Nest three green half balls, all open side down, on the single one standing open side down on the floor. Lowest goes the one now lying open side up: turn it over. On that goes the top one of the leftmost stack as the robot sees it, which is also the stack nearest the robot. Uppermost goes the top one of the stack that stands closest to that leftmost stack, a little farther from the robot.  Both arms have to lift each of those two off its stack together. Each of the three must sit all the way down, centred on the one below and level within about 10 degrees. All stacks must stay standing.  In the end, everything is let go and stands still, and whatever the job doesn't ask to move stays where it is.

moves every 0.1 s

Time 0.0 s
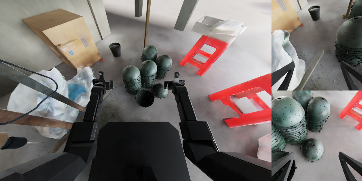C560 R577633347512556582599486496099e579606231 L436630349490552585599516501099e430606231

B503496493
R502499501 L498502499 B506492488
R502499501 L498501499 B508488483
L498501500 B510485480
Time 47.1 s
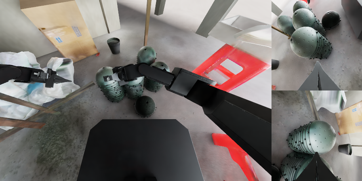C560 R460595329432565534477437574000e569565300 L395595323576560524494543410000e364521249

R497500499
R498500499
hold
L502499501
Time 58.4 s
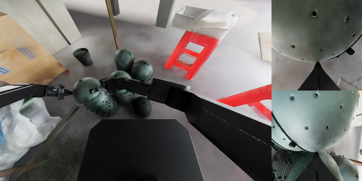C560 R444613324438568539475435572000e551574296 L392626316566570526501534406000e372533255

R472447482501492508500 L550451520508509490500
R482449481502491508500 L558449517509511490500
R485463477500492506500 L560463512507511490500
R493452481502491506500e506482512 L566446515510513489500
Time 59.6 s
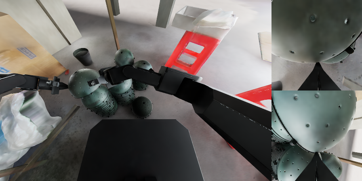C560 R452593325434564539471431566000e560565302 L399608318564572528496540408000e368523246

R493486478500492504500 L563471506507512489500
R491485479500493504500 L562471506507512489500
R491484479500493504500 L561470506507512489500
R491485479499493503500e499493504 L562471506507512489500
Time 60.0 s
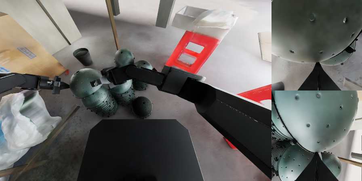C560 R454593324434565538470430565000e563564302 L402606317563572529494541409000e368523245

R491485480499493504500e499492504 L561471506506512489500
R488486480500493504500 L558472506506512488500
R485489478500493503500 L555473506506511488500
R484490478500493503500 L554474507506511489500
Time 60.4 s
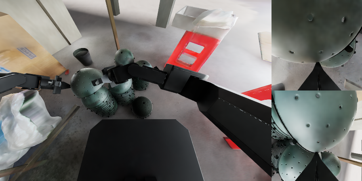C560 R456591325434564538470430565000e565562303 L403606317564572528493542409000e368522245

R484490478499493503500 L553474506506511489500
R484490477499493503500 L553474506506511489500
R484490477499493504500 L553474506506511489500
R484490477499493504500 L553474507506511489500
R484491477499493504500 L553474507506511489500
R496491476499493503500 L565473505506511489500
R507491475499493503500 L576473502506511489500
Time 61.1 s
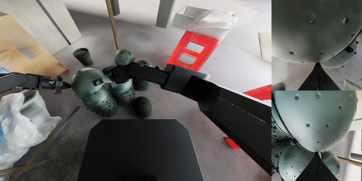C560 R458591324434564538469430564000e567562303 L406605317563572529494542409000e368522245

R503490475499493503500 L573472501506512488500
R507491476499493504500 L576472498506513488500
R498491475499493504500 L568473500506512489500
R509491475499493504500 L578472496506513488500
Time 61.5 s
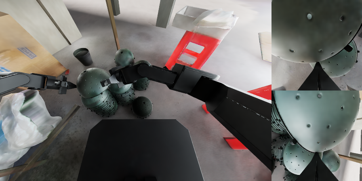C560 R466591324434564539468429563000e575561302 L413604317563572529492543410000e368522245

R499491475499493504500 L568474499505511489500
R494491476498494504500 L563475498505513488500
R499491475499493504500 L568474498506512489500
R498490476499493504500 L567475498506512490500
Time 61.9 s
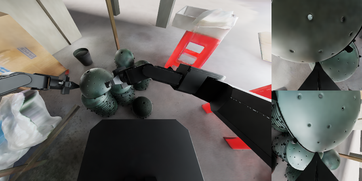C560 R471591323434564538467429562000e580561301 L418603316563572530491544411000e368523245

R510491477500493503500 L579473494506513489500
R501491478499493504500 L570476496505512489500
R503490479499494504500 L572475494505514488500
R508490479500493504500 L576474493506514490500
